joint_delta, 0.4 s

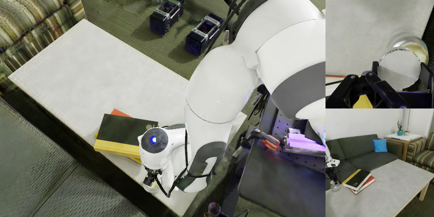R joints 37 66 -1 -106 1 174 33, 441 322 99, 1 1 -100, -2 100 1, 64. Camera 323 501 1007, 21 -42 -88, -90 -44 0

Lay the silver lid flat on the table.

R405492503377486607421459
